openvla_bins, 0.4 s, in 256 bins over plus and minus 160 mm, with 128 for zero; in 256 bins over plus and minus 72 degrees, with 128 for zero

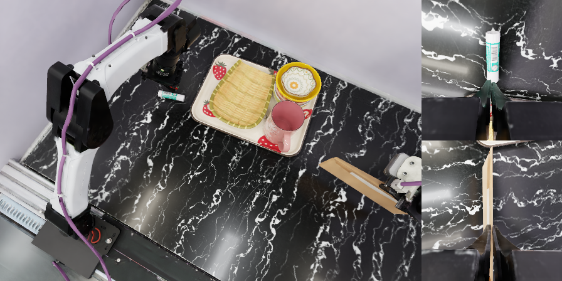R 366 94 566, -41 -29 87, 57 -82 -1, 1. L -114 -153 785, -29 24 93, 22 -92 31, 0. Camera 766, 0 -31 -95

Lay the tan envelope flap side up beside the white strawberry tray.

150 110 146 128 129 128 0 128 128 128 128 128 128 0
